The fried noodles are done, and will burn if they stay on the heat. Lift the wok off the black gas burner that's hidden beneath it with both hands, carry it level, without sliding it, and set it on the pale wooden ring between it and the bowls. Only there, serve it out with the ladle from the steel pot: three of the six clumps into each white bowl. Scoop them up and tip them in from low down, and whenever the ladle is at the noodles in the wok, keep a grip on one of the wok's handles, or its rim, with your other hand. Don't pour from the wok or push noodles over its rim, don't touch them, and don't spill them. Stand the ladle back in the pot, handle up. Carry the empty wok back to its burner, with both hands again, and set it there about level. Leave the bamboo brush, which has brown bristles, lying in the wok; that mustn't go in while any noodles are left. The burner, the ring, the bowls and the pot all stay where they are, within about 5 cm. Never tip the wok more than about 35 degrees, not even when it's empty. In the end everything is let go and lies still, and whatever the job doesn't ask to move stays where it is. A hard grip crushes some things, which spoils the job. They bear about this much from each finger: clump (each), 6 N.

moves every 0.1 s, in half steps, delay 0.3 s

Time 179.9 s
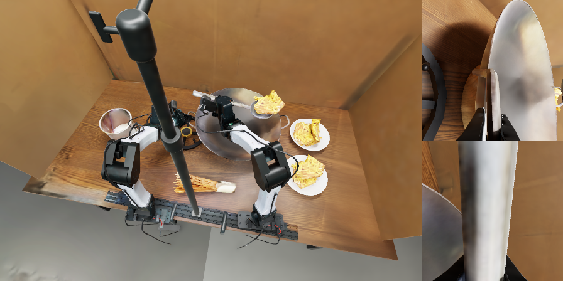C559 R507681418486525596529409528017 L473700403568546558557418498009

R481456508511496495490
R485464508509496496490
R491482504505498497490
R497496503
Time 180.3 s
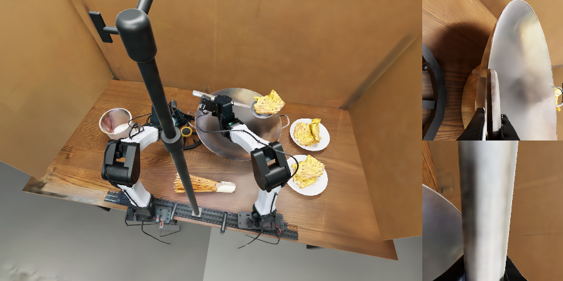C559 R507679419486525596529408528017 L473700403568546558557418498009

hold
hold
hold
hold
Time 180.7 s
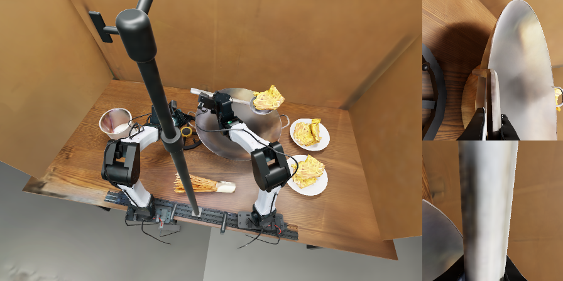C559 R505676419485522596526407525017 L473700403568546558557418498009

R498504500
R498504500
R500506502
R500506502
R500506502
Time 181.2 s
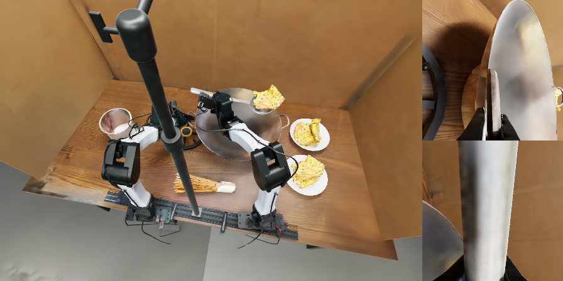C559 R505675419485521597527407524017 L473700403568546558557418498009

R512508489498502500490
R523510476499504502490
R545514454499510502490
R564520433497514503490
R574518429497516505490
R578514428497516507490
R579520428497516507490
R586526428495518505490
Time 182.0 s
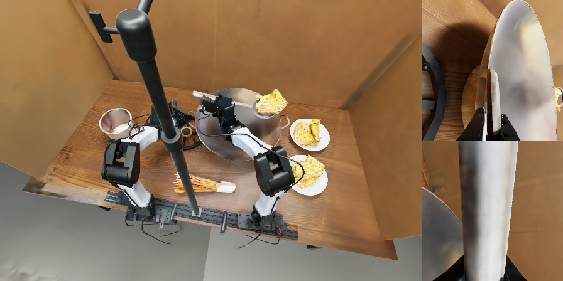C559 R509676413487520597528407523017 L473700403568546558557418498009

R570528447495516503490
R568530447495516505490
R570536440493516506490
R582542429492518508490
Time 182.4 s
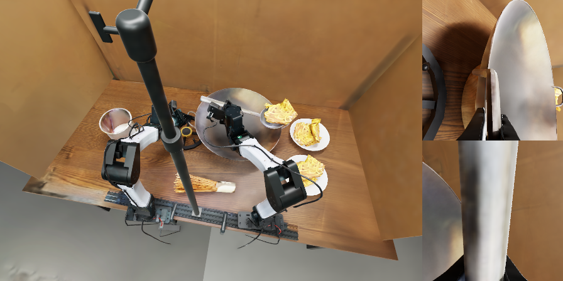C559 R518674403493518598531407519017 L473700403568546558557418498009

R570534447494516508490
R570538447492514508490
R571546442490514509490
R577552433488514511490
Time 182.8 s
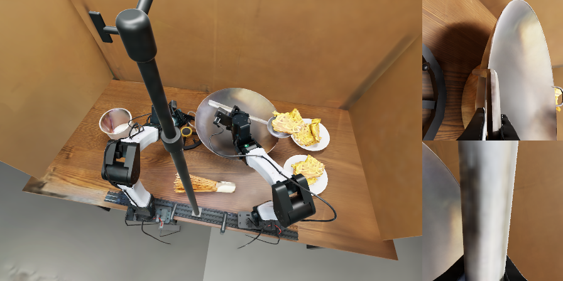C559 R527674394499517599535408516017 L473700403568546558557418498009

R557544447490510511490
R555544448491508512490
R558550443491508512490
R568556432489510513490
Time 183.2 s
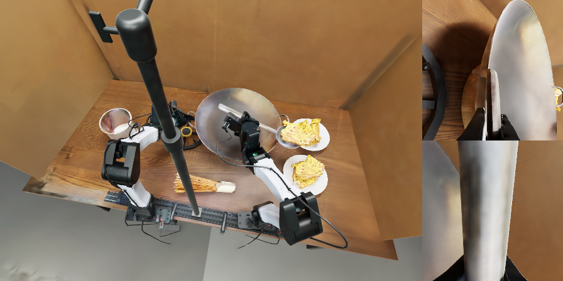C559 R537674386505517598540409513017 L473700403568546558557418498009

R550550449491506512490
R546548452492504516490
R550554449490504519490
R549558447491504521490
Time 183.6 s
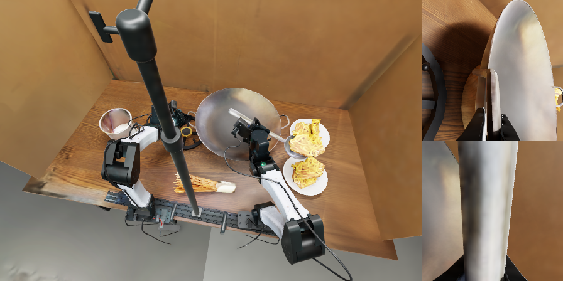C559 R547674377511516598545411510017 L473700403568546558557418498009

R545548456497502530490
R539544464501496539490
R536534471503492547490
R529524475504488552490
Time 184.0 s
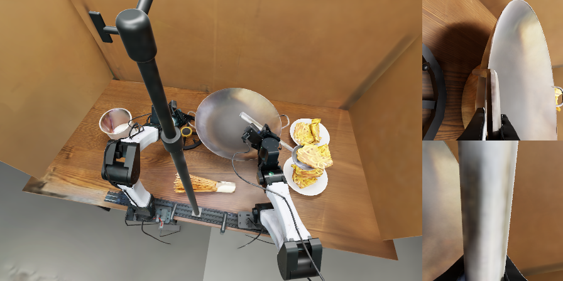C559 R557674370516515597552415505017 L473700403568546558557418498009

R526508479508484558490
R526498479510482559490
R527486477512482561490
R529470475517480562490
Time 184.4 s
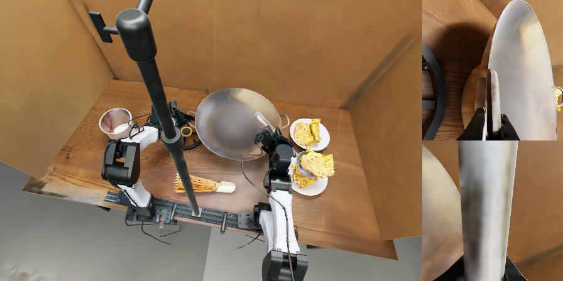C559 R568672365518510598567426495017 L473700403568546558557418498009

R531452474521480561490
R531438474524478560490
R529438477524478560490
R528450479521476563490
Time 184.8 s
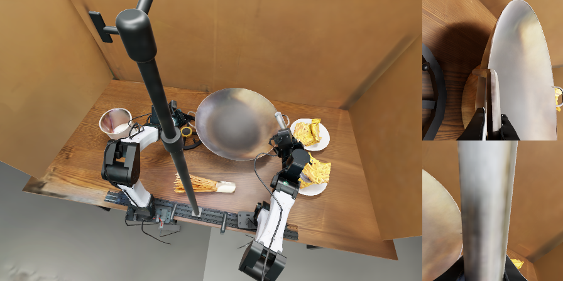C559 R579669360517507598583446489017 L473700403568546558557418498009

R517460484520478565490
R509464488518478568490
R497462495516480566490
R492452500514484560490
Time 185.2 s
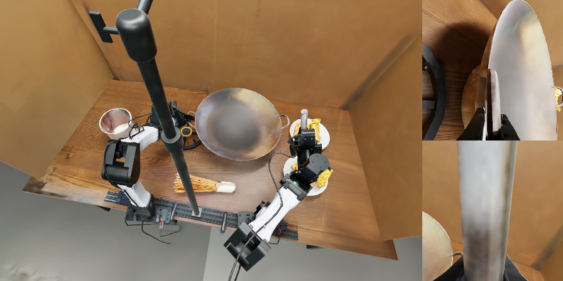C559 R588656355516494599593466483017 L473700403568546558557418498009

R474436512509486545490
R460430524503488532490
R447444537498490519490
R446460542496494509490
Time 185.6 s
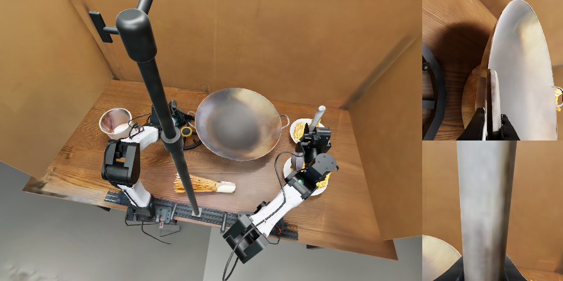C559 R589648355512488599598489487017 L473700403568546558557418498009

R451474544495498503490
R477490532494504501490
R477490534494506499490
R470492540491506498490
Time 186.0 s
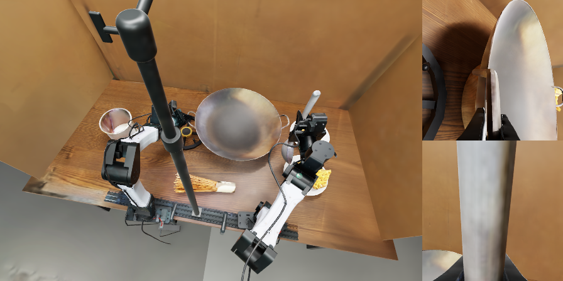C559 R577636360503488599600492496017 L473700403568546558557418498009

R452484548490500494490
R472490537493504497490
R471486536495506495490
R462484540492504494490
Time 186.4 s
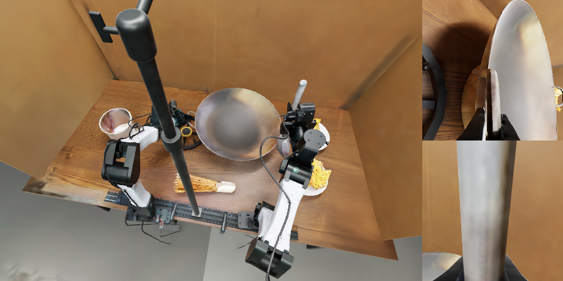C559 R568632366500491600599487499017 L473700403568546558557418498009

R447482547490500492490
R468492536493502496490
R473494535493504496490
R473496533493504497490
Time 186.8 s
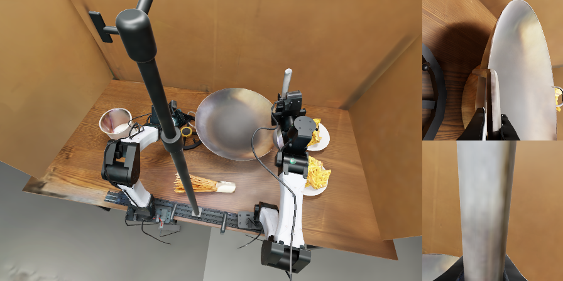C559 R560628372497493600598480501017 L473700403568546558557418498009

R465494535493500497490
R472498529493500497490
R479502525492500500490
R484506520492500502490
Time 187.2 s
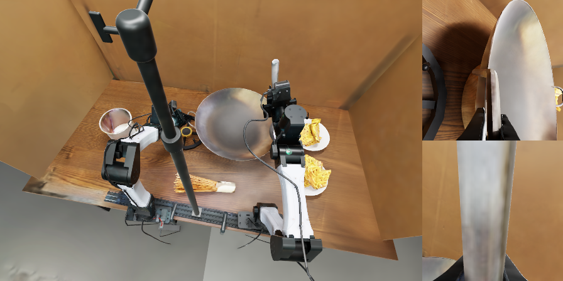C559 R553624377497495600597474502017 L473700403568546558557418498009

R486506518493500504490
R486508518495498503490
R486508518495498503490
R484510518493498504490
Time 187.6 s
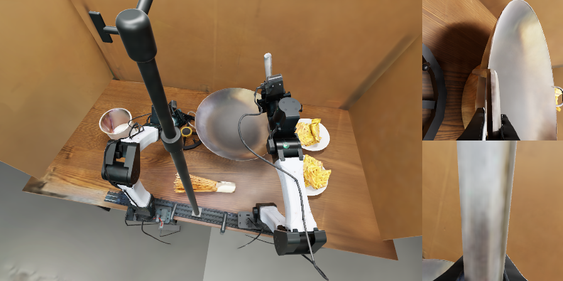C559 R549622380496496600596471502017 L473700403568546558557418498009

R481508517493498504490
R485510516495498503490
R491514512495498503490
R496516511493498506490
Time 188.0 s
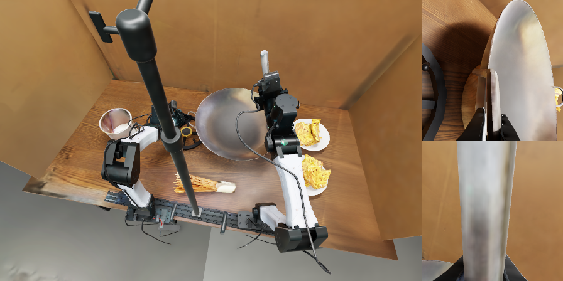C559 R547621382496497600595469503017 L473700403568546558557418498009

R496514509495498505490
R496514507496496507490
R496516507496496507490
R496514507496496507490
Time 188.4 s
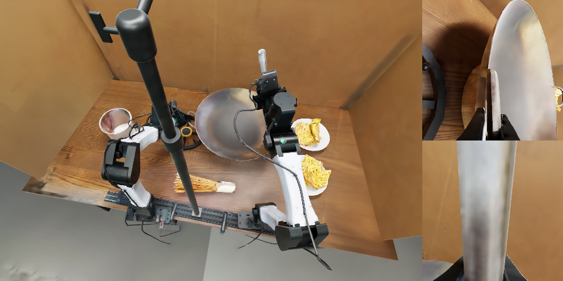C559 R546620383497497600595468502017 L473700403568546558557418498009

R496514507495498505490
R497512505495498505490
R496508501
hold
hold
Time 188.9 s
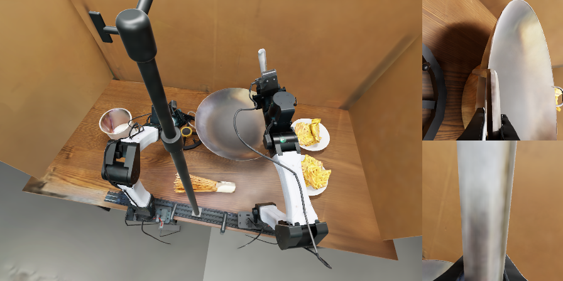C559 R546622384497499600595469503017 L473700403568546558557418498009

hold
hold
hold
hold
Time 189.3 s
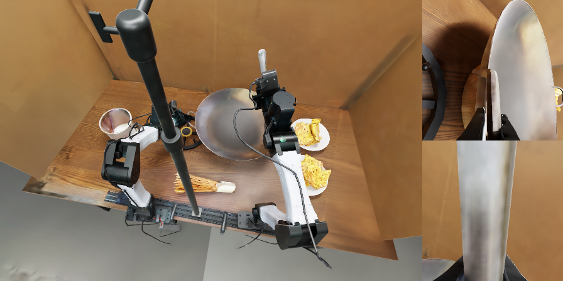C559 R546622384496500600596471503017 L473700403568546558557418498009

L500500500502500500525
L500498500502500500525
L502500500500500500519
L506500499
L508500498
L508500498
R489498507502494500490 L503494493
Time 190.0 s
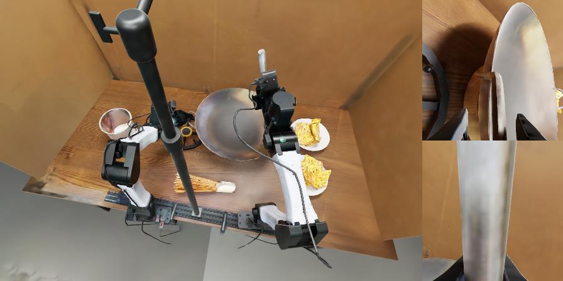C559 R545622384496500600596471504017 L472700404567546559557418499033

R476496512502490500490 L496492491
R450492522500480498490 L483476479500502500510
R429486531501472498490 L472462470502502500510
R437480527503474497490 L473450472506502499505
R434480524503472497490 L474432475511502502500
R427478523505470497490 L473426473509502504500
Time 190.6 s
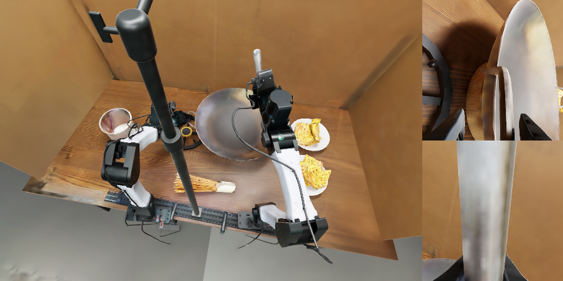C559 R540623386490501599595471510017 L471701402566548557558419502040

R425476522505468497490 L472418478514502505500
R420480519505466497490 L478394493523500511500
R420482517505466497490 L484378502526500516500
R417482515505466497490 L483376506527496520500
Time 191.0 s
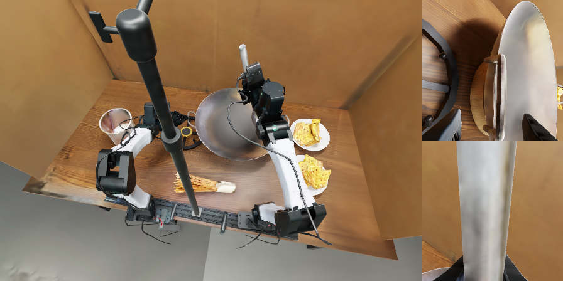C559 R529622391475502597592471525017 L465696397564551558560420504043

R417482514507466496490 L481376507528494524500
R418484509507466496490 L480380501529492526500
R417486507507468496490 L481380498527492528500
R415486504507466496490 L483380488527492528500
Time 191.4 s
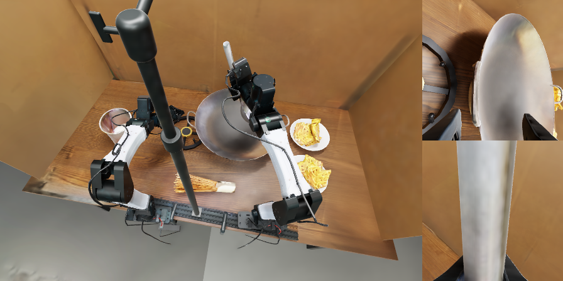C559 R516621394458502591587471541017 L462683396559552561566425500043

R410488503507464496490 L483380481527492528500
R420488500507466496490 L483392479527492527500
R417490497507466496490 L482398477524494525500
R414492494508464498490 L481404472522494524500
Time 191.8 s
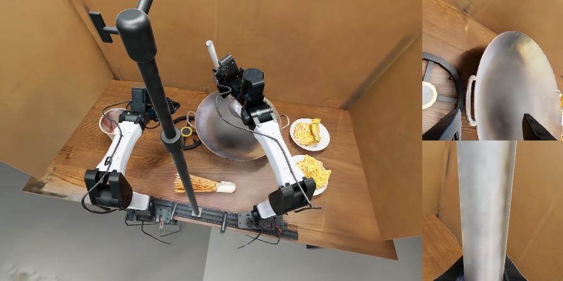C559 R502621396443502582578471555017 L459669395549555567575434498043

R422492492508468498490 L483412471520494522500
R419498488508466498490 L482410465522494522500
R417498487508466498490 L480410459520494522500
R423498487510468498490 L481416461519494520500
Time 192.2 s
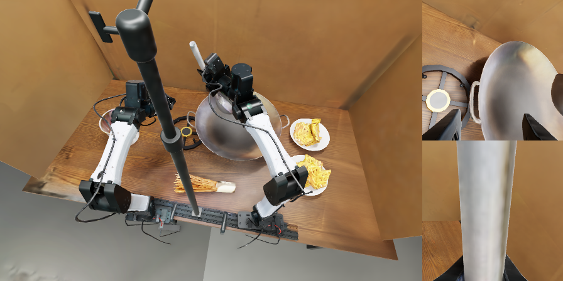C559 R488621396429502570566470569017 L456657391540556573583444497043

R422500482508466498490 L480414458521494520500
R421502480508464498490 L476420452519494520500
R427502478508466500490 L477426454517494519500
R426506472508464500490 L476424450517494519500
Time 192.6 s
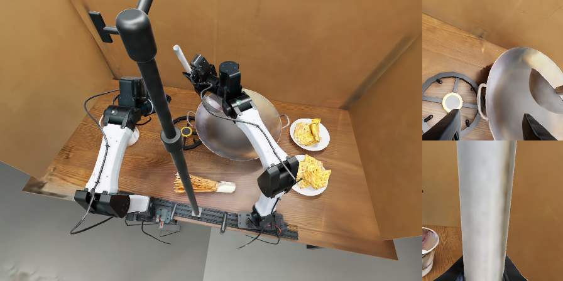C559 R475623395418503557553470579017 L453648386532556577589454497043

R423510471508464500490 L475426444517494519500
R431506471508468500490 L475432448516494517500
R431510467508466500490 L473432445517494519500
R428512464508464500490 L472434441515494519500
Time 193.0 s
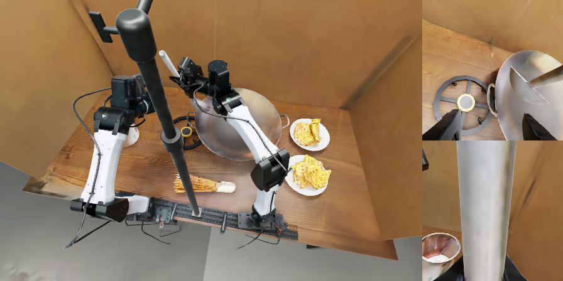C559 R462625391409502541538469587017 L449640379524555580593462498043

R436510466508468500490 L473440445514494517500
R435518462508466500490 L470440441516494517500
R435522460508464500490 L469444438515494519500
R442520462509468502490 L472450441512494518500
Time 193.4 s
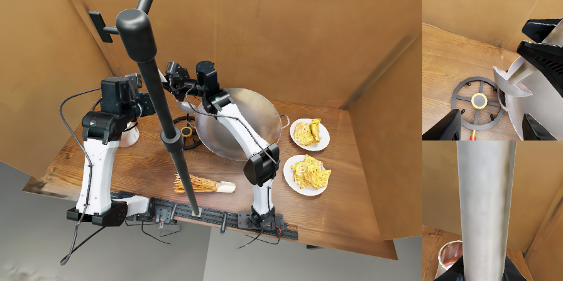C559 R450628386403502524522469592017 L445632371517554582596471499043

R450526464509472502490 L473454447512496516500
R462526468508476500490 L475462455511496514500
R469524474506480501490 L478466460509496512500
R475520481507484503490 L482470465508496508500
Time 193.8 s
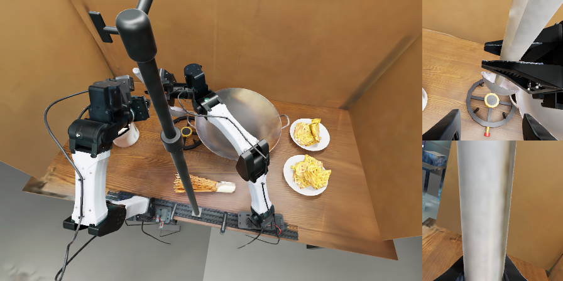C559 R440632380400502507506468595017 L441626362510552585598479501043

R478518487507486503490 L484472469508498506500
R486516491506490501490 L490478476507498504500
R486518493504492499490 L491480478507498504500
R488516495504494501490 L491482478507498504500
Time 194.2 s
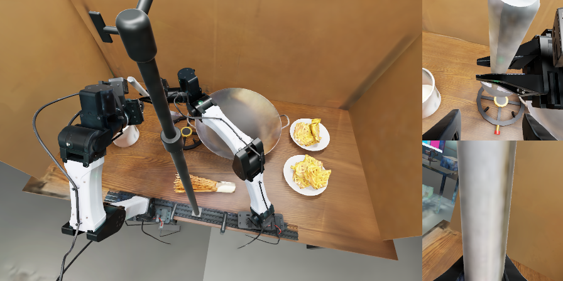C559 R435636376400501497497467594017 L438623357505551586599485503043

R488514495506494501490 L492482475505500505500
R488518495504492501490 L492480475505500505500
R487524497504492499490 L493480477507500503500
R489522498 L496482482507500503500
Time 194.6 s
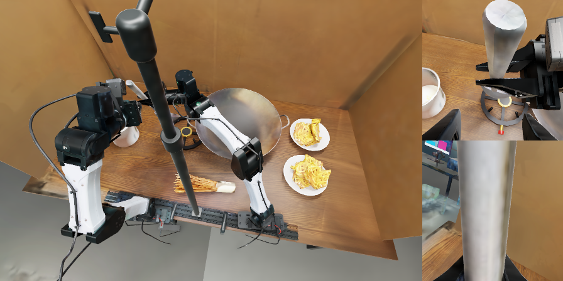C559 R433637374400501493493466594017 L436622356503550586599487504043

R492518502 L496486484
R496510501 L497488486
R497508503 L497488486
R497508503 L499488486
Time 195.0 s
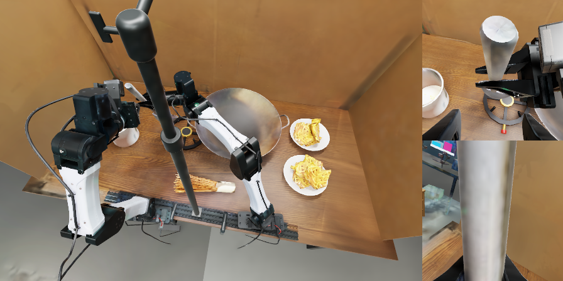C559 R432639373401501490490466594017 L436621354502549587599488504043

R497508505 L499488488
R497508503 L498490490
R499506502 L498494492
L499496496
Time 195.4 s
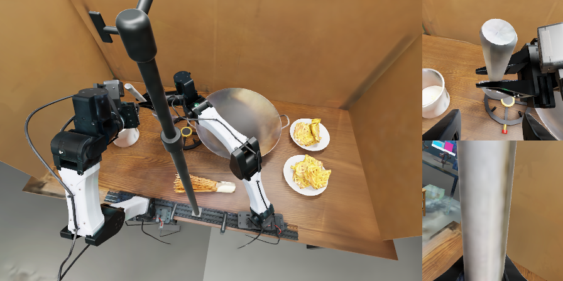C559 R431639373401501489490466593017 L436621354502549587599489504043

hold
hold
L501502504
hold
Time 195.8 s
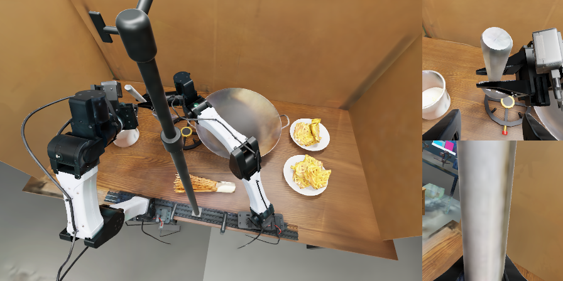C559 R431640373401501489489464593017 L435619352502547588599489504043

L500502516
L499500531
L500498545498500500500
L503498555
L505500548
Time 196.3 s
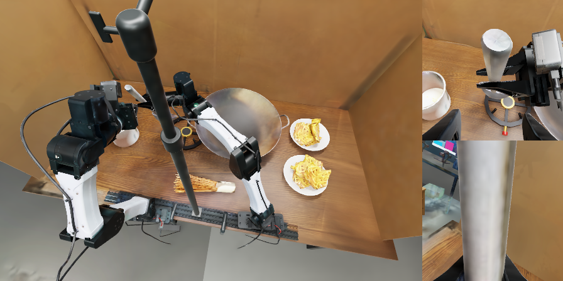C559 R431640373401501489489464593017 L435619352502547588599489504043

L503500538498502500500
L504498534
L500490527
L501492522
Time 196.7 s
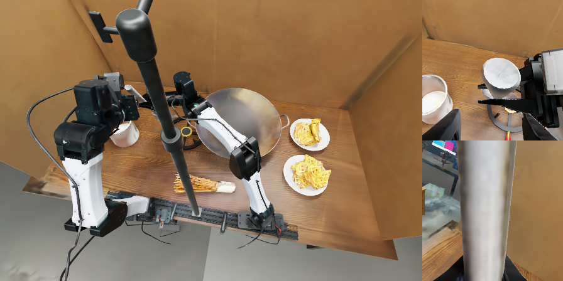C559 R431640373401501489489464593017 L435620360500549587599491505043

L501496522
L501496522
L500494525
L501496520
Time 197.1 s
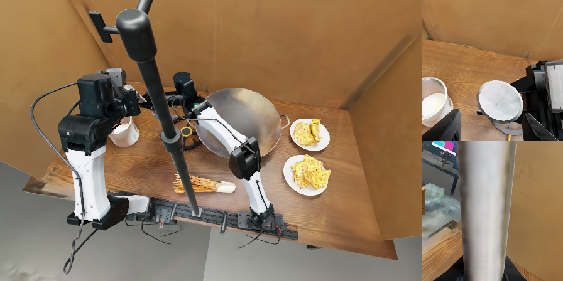C559 R431640373401501489489464593017 L435619364499550587600492505043

L502496518
L502496516
L501496514
L501496512
